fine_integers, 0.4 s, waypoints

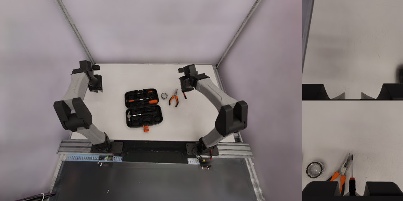R 367 -202 121, 52 7 -85, 18 -98 3, 9. L 348 386 128, 39 6 -92, 14 -99 0, 30. Camera -123 14 843, 49 1 -87, 2 -100 0
36689,-20159,12063,-29936,-2804,-8480,886,34839,38553,12842,-30425,-2131,-6234,3029

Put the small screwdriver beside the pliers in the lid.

36852,-10362,12072,-25674,-12700,-6148,0,34825,38547,12862,-30425,-2139,-6235,3013
